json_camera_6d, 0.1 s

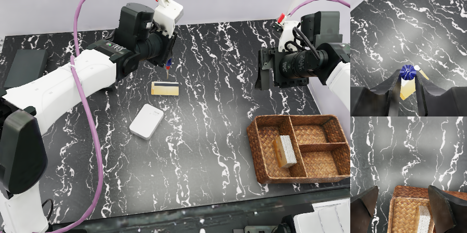R 264 -96 668, -16 -12 98, 98 -14 14, 72. L -22 -188 692, 51 -38 77, 79 57 -24, 19. Camera 708, 6 -46 -89
{"right": {"position": [0.264, -0.096, 0.668], "rotation": [-0.122, -0.982, -0.141, 0.980, -0.141, 0.139], "gripper": 0.072}, "left": {"position": [-0.022, -0.188, 0.692], "rotation": [0.347, -0.728, -0.591, 0.789, 0.567, -0.235], "gripper": 0.019}}

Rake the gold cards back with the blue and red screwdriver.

{"right": {"position": [0.264, -0.096, 0.668], "rotation": [-0.120, -0.983, -0.142, 0.980, -0.140, 0.140], "gripper": 0.073}, "left": {"position": [-0.021, -0.186, 0.696], "rotation": [0.353, -0.732, -0.583, 0.788, 0.569, -0.237], "gripper": 0.000}}
